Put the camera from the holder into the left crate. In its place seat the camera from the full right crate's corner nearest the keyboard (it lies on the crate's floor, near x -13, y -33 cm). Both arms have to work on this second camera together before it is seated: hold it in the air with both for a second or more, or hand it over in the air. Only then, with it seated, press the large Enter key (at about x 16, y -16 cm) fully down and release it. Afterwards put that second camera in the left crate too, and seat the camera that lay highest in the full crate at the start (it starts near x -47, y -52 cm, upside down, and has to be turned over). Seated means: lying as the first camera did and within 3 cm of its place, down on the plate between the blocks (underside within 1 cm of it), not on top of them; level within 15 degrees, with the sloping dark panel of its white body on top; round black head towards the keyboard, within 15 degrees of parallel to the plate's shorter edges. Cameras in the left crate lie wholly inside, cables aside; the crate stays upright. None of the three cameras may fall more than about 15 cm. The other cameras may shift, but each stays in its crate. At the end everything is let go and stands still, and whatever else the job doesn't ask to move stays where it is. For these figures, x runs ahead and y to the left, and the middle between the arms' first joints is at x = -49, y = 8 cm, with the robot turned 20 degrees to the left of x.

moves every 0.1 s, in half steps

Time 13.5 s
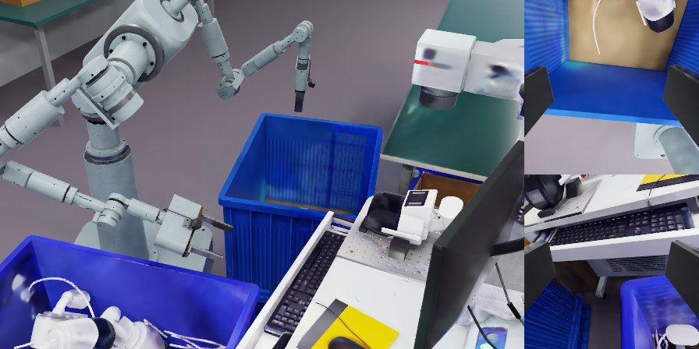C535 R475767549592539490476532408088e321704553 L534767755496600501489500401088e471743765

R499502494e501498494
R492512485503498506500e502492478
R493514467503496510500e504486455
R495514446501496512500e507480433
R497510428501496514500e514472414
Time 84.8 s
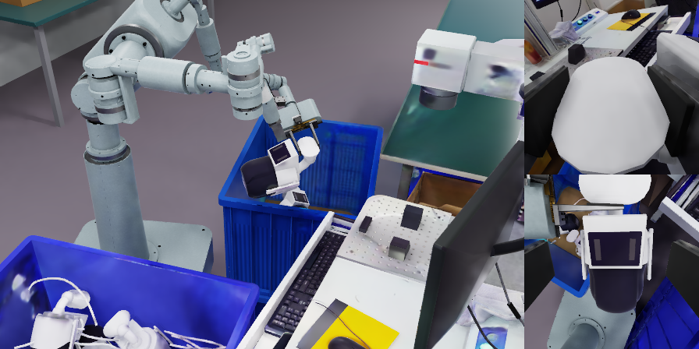C535 R511726636531592524526517405089e491648530 L537748643528530409406530481057e463746782

R485528510e506494516 L506494521473500551490
R491522509498500496500 L506496518476498543490e502494518
R493520511 L505496514479498534490e490504503
R495518511 L503498508488498521490
R499516508500502498500 L502502502499498508490
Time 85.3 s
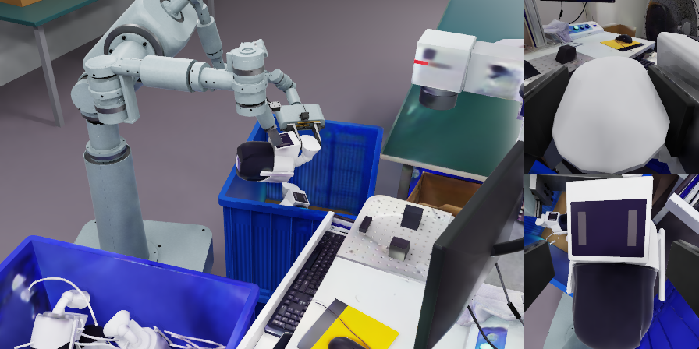C535 R508732640534591525527516405089e493648534 L538747647520520404402497479057e464743787

R498510504 L500500500501500506490
L500500500499500506490
L500500500499498506490
L500500500499498506490
hold
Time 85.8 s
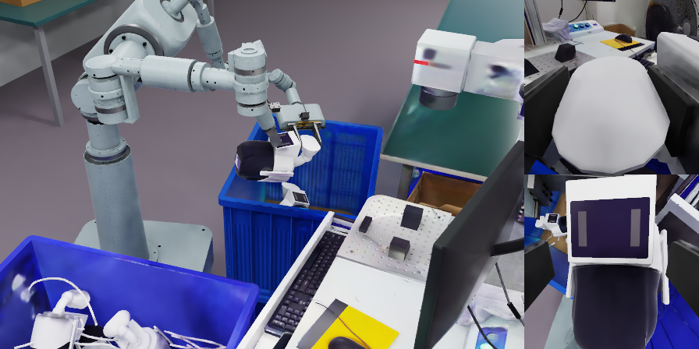C535 R508733640535590525526516405089e494649535 L538747647520520404402495479057e464743787

hold
hold
hold
hold
hold
R500510496498496500500
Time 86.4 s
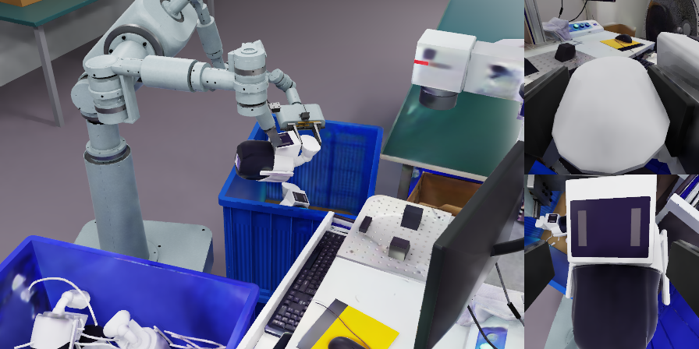C535 R508733640535590525526516405089e494649535 L538747647520520404402494479057e464743787

R501522492496490500500
R504524496498494500500
R506520501
R503516508
R503512510498502500500e508494521
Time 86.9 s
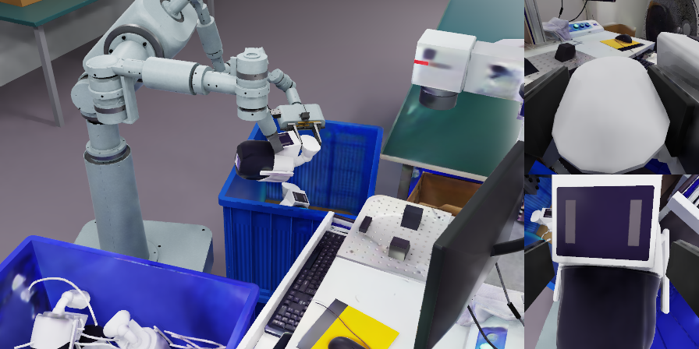C535 R509739640534591524530514406089e494651536 L538747647520520404402494479057e464743787

R499506512e509488527
R497502512498500498500
R497502514496500498500
R497502514496500498500
R499500508
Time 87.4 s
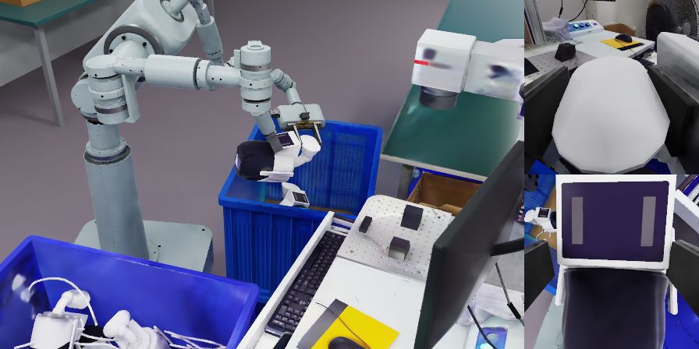C535 R508740642535592520528510405089e496650543 L538747647520520404402494479057e464743787

R498500504
hold
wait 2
R504500504494504501500
R508500503490506501500
R505502506490504499500
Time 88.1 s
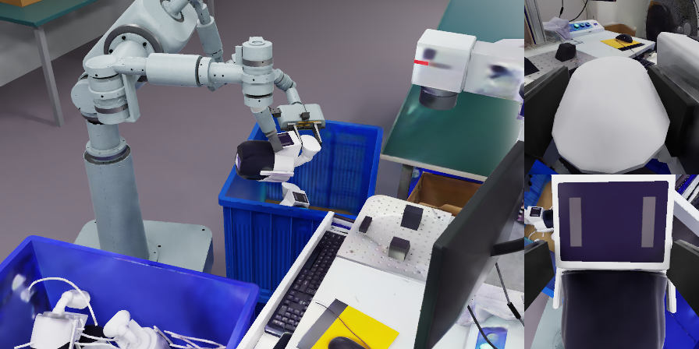C535 R509741642535593514526505404089e497649547 L538747647520520404403494479057e464743787

R503504506490504497500
R504512504
R506520503
R508520501
R508520499
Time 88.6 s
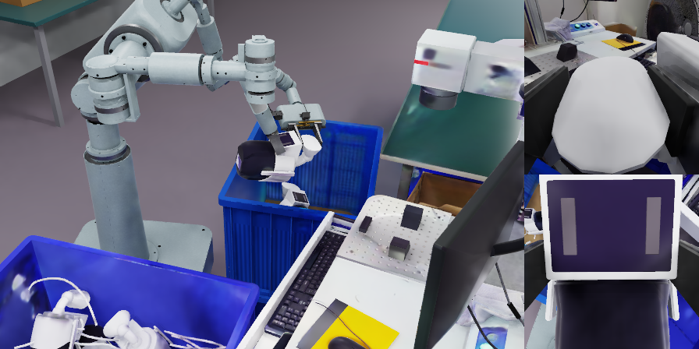C535 R511744643537592511525502403089e498650552 L538747647520520404403494478057e464743787

R504512500
R500504500
R500502500500500500471
R500500500500500500471
R500498500500500500473
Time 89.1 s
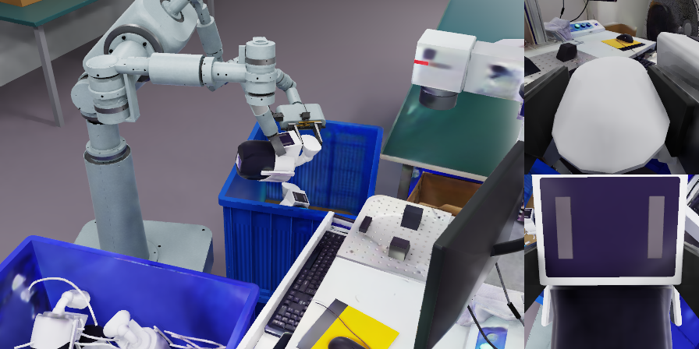C535 R511745643537592511525502403088e498651552 L538747647520520404403494478057e464743787

R500500502502500500473
R500500500502500500473
hold
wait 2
L500500500500500500517
L500500502500500500517
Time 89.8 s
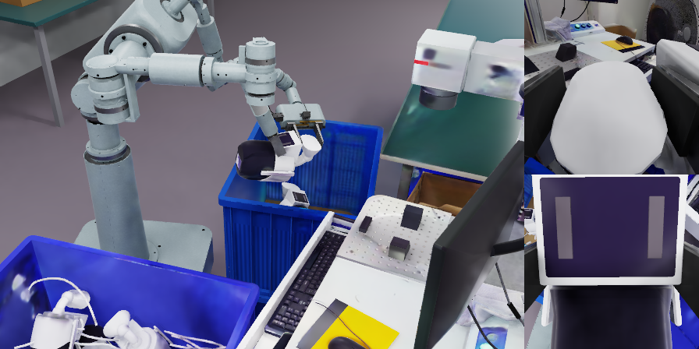C535 R511746643536592511525502403088e498651551 L538746647520519404403492478069e464743788

L500500502502500496509
L498502504
L492496537
L487488568e469496549
L480488580e460494558
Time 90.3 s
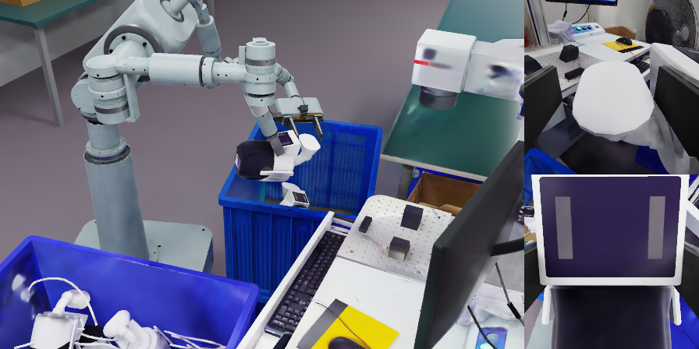C535 R510746644536593512526503403088e498651551 L536743656520519404403492478073e460742794

L476488583
R542496476500508498490 L466490586
R582494452500516496490 L461492588
R597492440499520494490 L459492591
R598492438501520494490 L457492591
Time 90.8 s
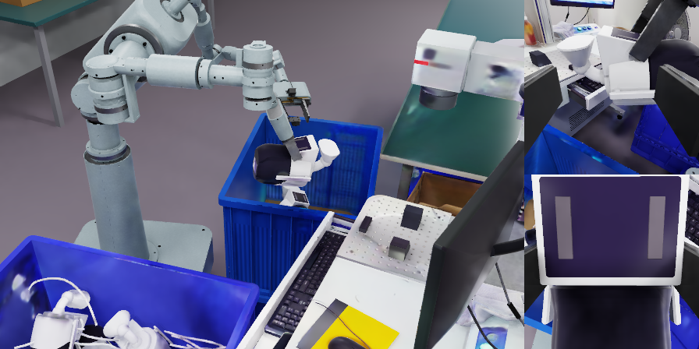C535 R527744634540591507514502401088e497651544 L526739679520519404403492478073e448737813

R598494436501520492490 L477498553
R598494434499522492490 L495504515e488500505
R598494434499520494490 Le496504496
R598494434499520494490
R596496432499520492490
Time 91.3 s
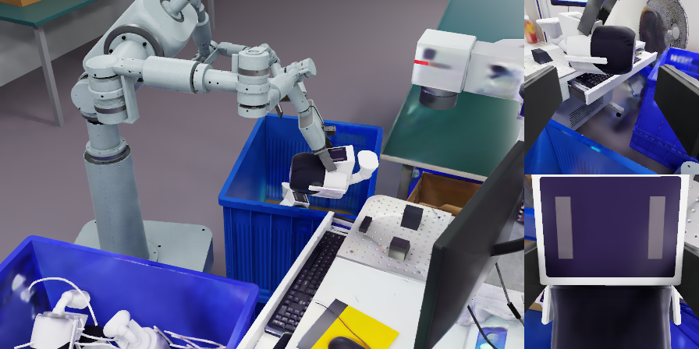C535 R555743616547588499494502400088e494651536 L524738683520519404403493478073e444735817

R594496434497518492490
R594496432497520494490
R594496432499520494490
R594498430497518494490
R593500428497518494490
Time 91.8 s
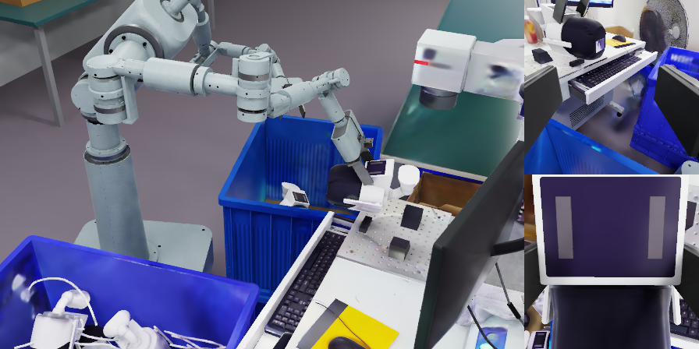C535 R581742597551585488476501403088e494654536 L524739683520519404403493478073e444735817

R594504430499520494490
R592506433499520494490 Le507492507
R579520442500516496490 Le507490509
R566536453500512496490
R543542468500508496490
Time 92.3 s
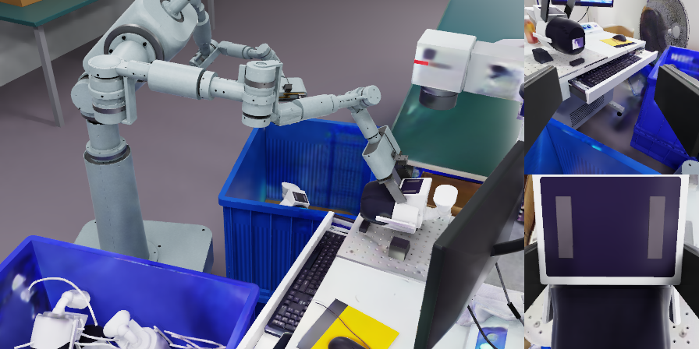C535 R603747581553582479461502408088e496660542 L524739684520519404403493478073e445734818

R522544482500504498490
R511534491
R506524495
R504518498
R502518500500502500490
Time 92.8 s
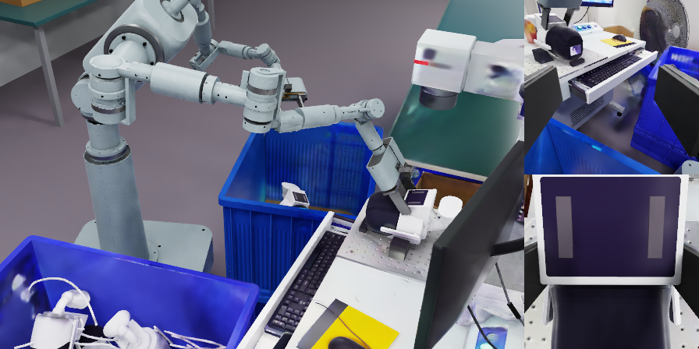C535 R606754578554581478460502408088e497665544 L524739684520519404403493478073e445734819

R500510500
Le507494507
Le507494505
hold
hold
hold
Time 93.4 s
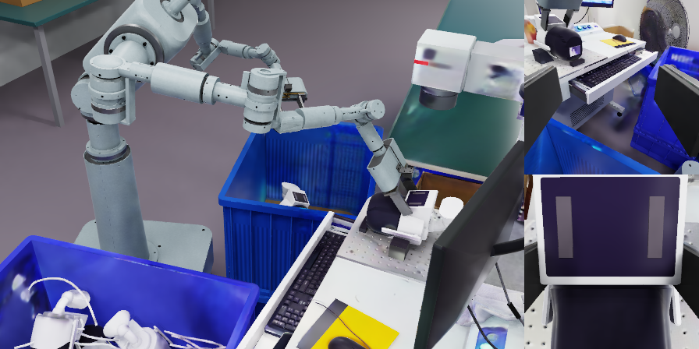C535 R607754578554581478459503409088e497665545 L524739684520519404403493478073e445733819

R500502500500500500514
hold
R500500500
R500498502
R496494502
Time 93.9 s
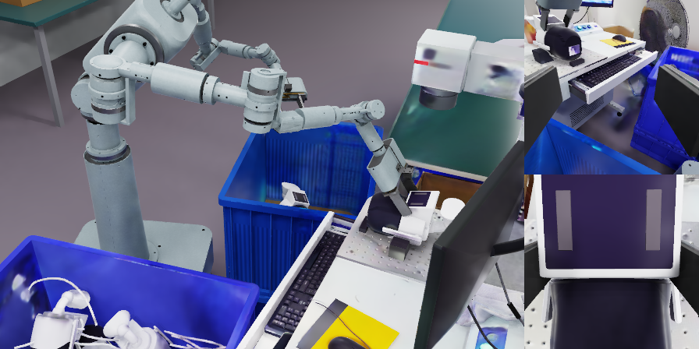C535 R606754579554581478460503409090e497665545 L524739684520519404403493478073e445733819

R494488503
R483472510
R471456513
R461436516
R452420519
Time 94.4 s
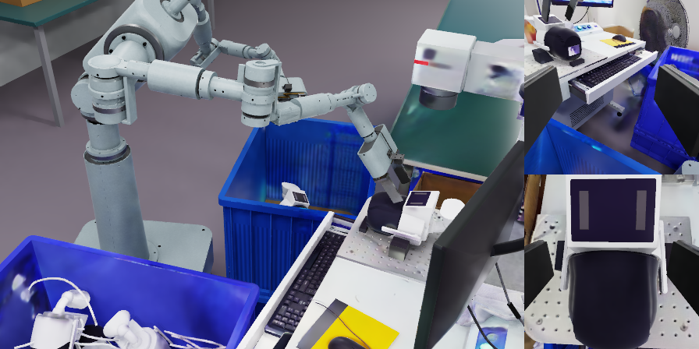C535 R598743583554582479460503409090e496658540 L524739684520519404403493478073e445733819

R450416521
R450416521
R473452513
R498486502
hold
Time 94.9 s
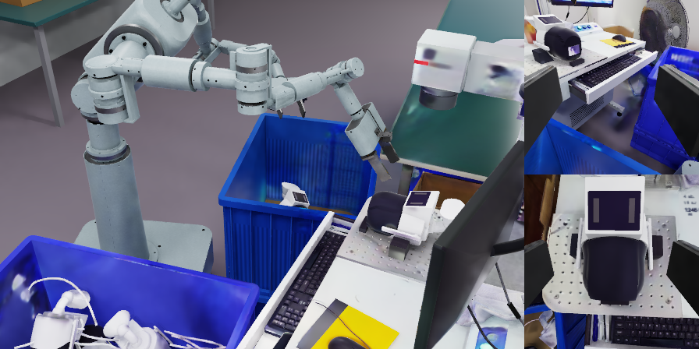C535 R590730586554581479460503408090e494649536 L524739684520519404403493478073e445733819

hold
hold
hold
hold
hold
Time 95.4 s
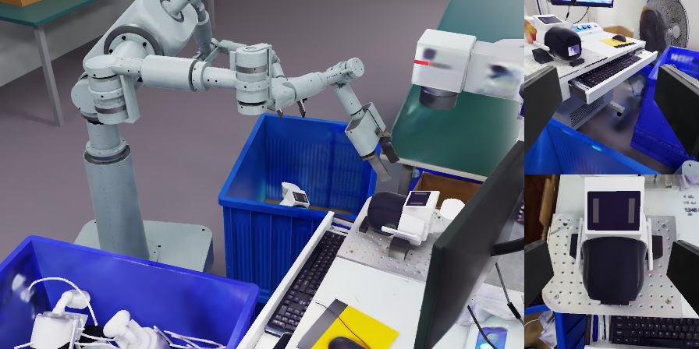C535 R590730586554581479460503408090e494649536 L524739684520519404403493478073e445733819

hold
hold
hold
hold
hold
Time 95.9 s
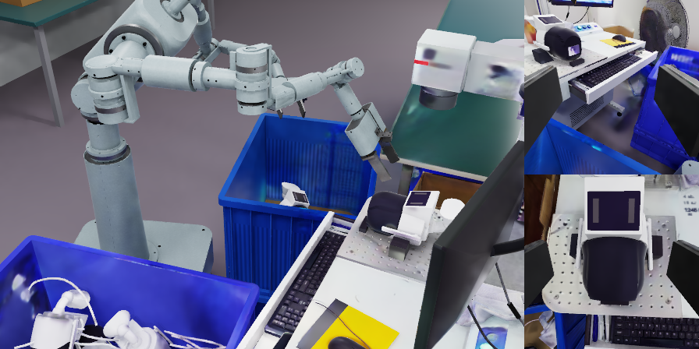C535 R590730586554581479460503408090e494649536 L524739684520519404403493478073e445733819

done
